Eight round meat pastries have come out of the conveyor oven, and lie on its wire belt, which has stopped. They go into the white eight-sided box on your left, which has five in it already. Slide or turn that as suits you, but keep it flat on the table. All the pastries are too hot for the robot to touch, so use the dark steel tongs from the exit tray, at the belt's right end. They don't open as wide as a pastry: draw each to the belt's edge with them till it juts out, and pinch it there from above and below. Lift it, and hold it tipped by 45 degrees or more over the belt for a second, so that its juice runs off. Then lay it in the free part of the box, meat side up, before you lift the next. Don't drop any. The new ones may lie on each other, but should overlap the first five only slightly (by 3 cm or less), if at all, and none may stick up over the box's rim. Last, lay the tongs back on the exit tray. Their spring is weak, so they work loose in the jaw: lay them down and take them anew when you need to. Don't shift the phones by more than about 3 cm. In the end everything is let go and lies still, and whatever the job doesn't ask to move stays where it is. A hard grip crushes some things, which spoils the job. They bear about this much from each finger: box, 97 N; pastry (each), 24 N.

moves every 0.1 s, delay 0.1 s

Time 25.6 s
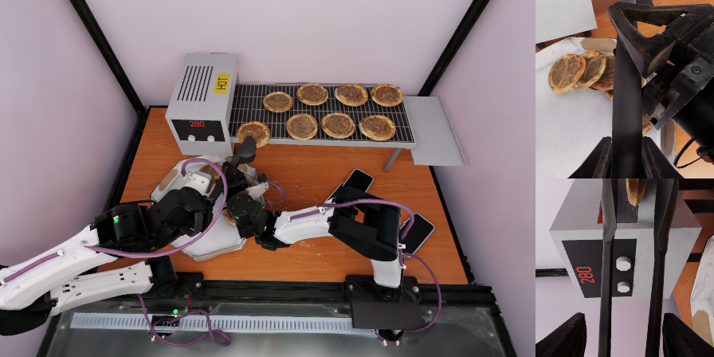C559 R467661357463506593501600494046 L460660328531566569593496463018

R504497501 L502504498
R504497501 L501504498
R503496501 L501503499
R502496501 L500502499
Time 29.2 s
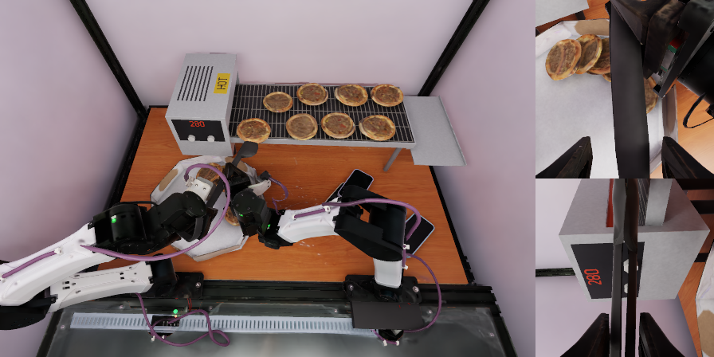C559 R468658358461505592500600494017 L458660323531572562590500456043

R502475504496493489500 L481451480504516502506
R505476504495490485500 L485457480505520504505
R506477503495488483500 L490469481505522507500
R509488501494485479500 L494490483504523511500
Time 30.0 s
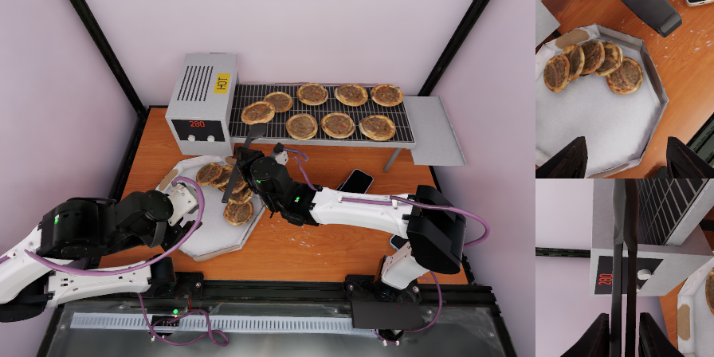C559 R478646360449524582525596487017 L453650312542576549565512425050

R513496498493481475500 L505505488504524514500
R514495499493481475500 L505506488504524515500
R515495499493481475500 L505508488504524515500
R516495499493480475500 L505508488504524514500
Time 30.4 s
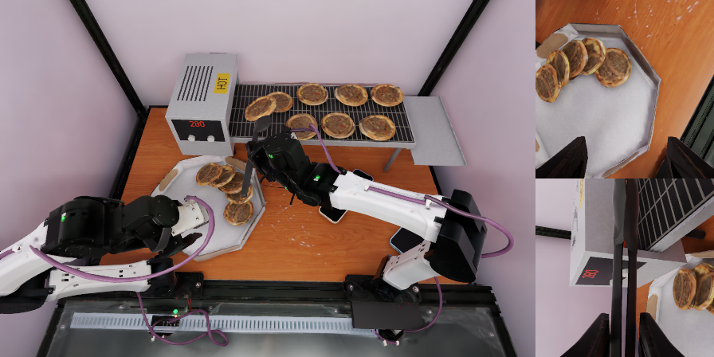C559 R484642362444540572546588486017 L454653308541582540543521412050

R517495499493480475500 L504508488504523514500
R518494499493480475500 L504510488504523515500
R518493499493480475500 L504511488504523515500
R516497500492480475500 L503512489504523515500
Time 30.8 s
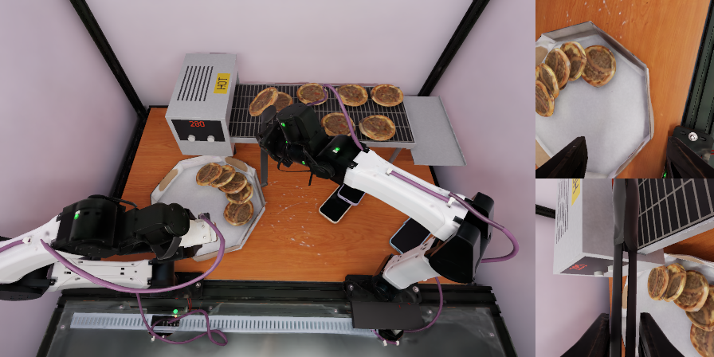C559 R491636363443555561563577491017 L455656304537587532517527405050

R514506502490481474500 L502511490504522514500
R509517500490485478500 L501507493503516510500
R506518500491487481500 L501505495503513508500
R504516500493489484500 L501504496503511507500
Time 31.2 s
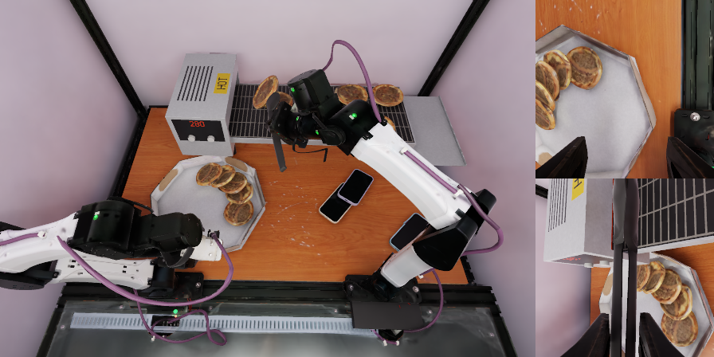C559 R497630365445566551576565497017 L456659301531591526494529405050

R501508504494491487500 L501503497503510506500
R500504507496493490500 L501503497503509505500
R499506506497494491500 L501502499503507504500
R498508506497495493500 L500501499502505503500
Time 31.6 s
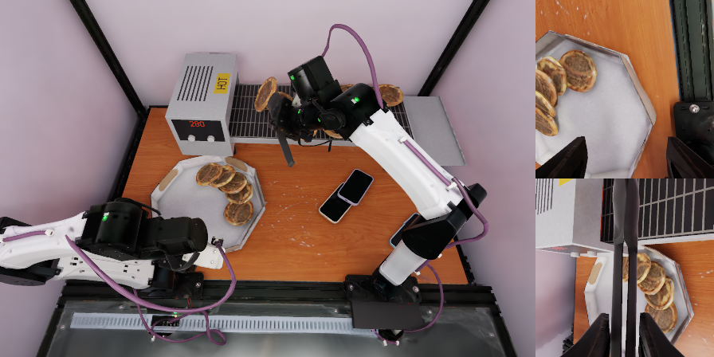C559 R499629365448573545582558501017 L456661299527593524482529406050

R496508508497496494500 L500500500502503502500
R495507510498497496500 L500500500502503502500
R493507510499498496500 L500500500502502501500
R493509508499498497500
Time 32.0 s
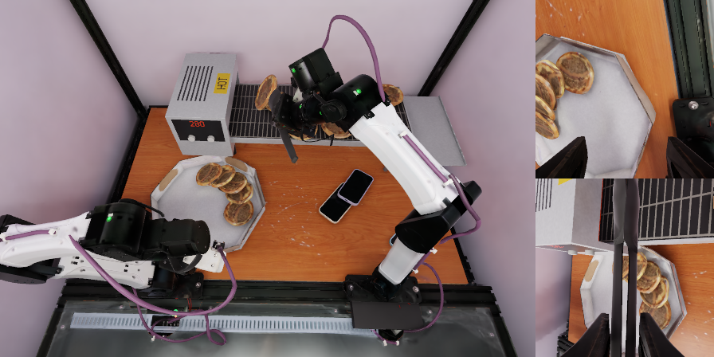C559 R500628366449574544583555502017 L456661299526594523478529407050

R493509507498499497500 L500499502
R493510507498499497500 L500498502
R493510507498499498500 L500498502
R492510507 L500498502
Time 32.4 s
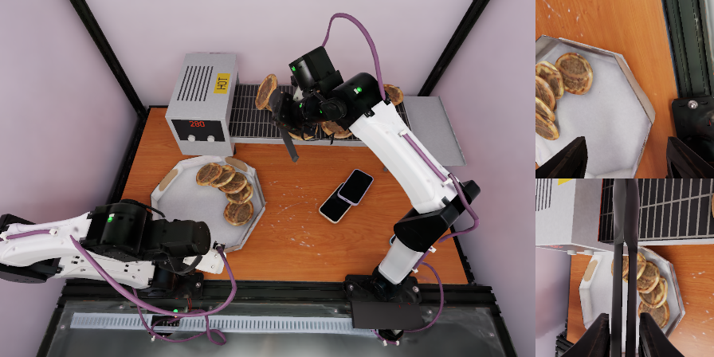C559 R500627366450575544584555503017 L456661299526594523477529407050

R492510507 L500498502
R493509507 L500498502
R496507504 L500498502
R499502501 L500498502
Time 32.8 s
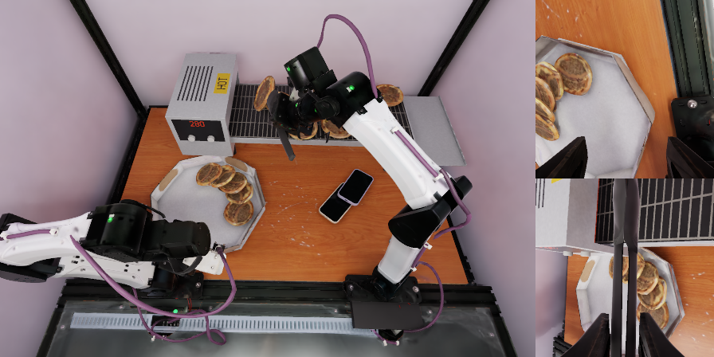C559 R499630368451576542585553502017 L456661298525594523476529407050

R500497499 L500498502
R500496499 L501498502
R500496499 L501498501
R500497499
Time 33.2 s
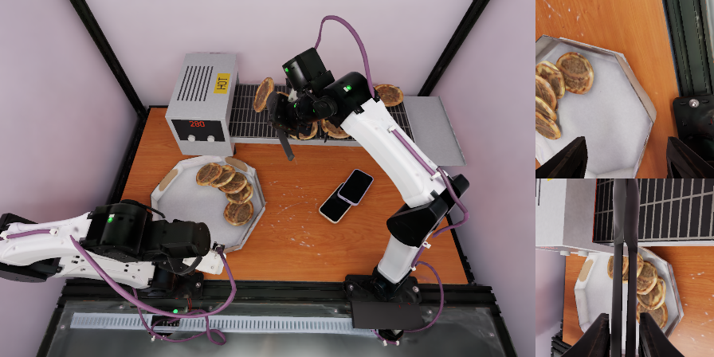C559 R498631368451577542585553502017 L456661299525594524476530407050

R501498499
hold
hold
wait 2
R496498485498500505500 L504497498498503500500
